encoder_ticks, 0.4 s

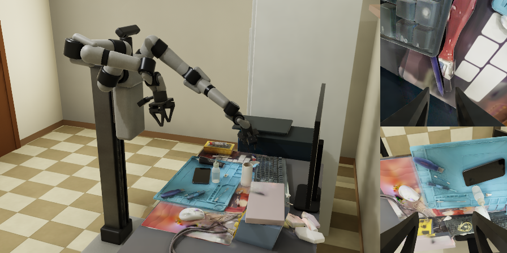R joints -63 102 -56 -136 -37 -51 -52, 292 -265 309, 17 -2 -98, 11 99 0, 59. L joints -50 5 -55 -43 -13 47 -42, 592 156 56, 25 15 -96, -88 -39 -28, 28. Camera 900 -1663 843, -31 89 -34, 94 33 0
1336,3210,1411,501,1626,1463,1457,59,1484,2107,1425,1556,1904,2587,1571,28

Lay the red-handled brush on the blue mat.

1336,3210,1411,501,1626,1463,1457,60,1501,2071,1468,1616,1855,2554,1569,29
